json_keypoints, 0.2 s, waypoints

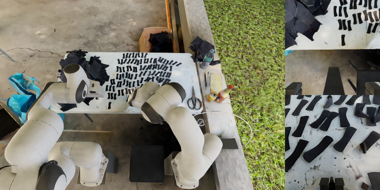R 534 -58 20, 46 1 -89, -11 -99 -7, 7. L 325 305 306, -2 1 -100, 0 -100 -1, 78. Camera -100 -32 1159, 47 2 -89, 2 -100 -1
{"right": {"points": [478.8, -58.9, 126.9, 535.2, -44.3, 21.1, 532.0, -71.5, 19.2]}, "left": {"points": [327.7, 303.7, 425.6, 324.8, 256.7, 304.9, 324.9, 354.3, 306.4]}}

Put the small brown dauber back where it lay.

{"right": {"points": [502.6, -58.0, 173.6, 534.4, -25.7, 61.8, 534.9, -50.0, 57.6]}}
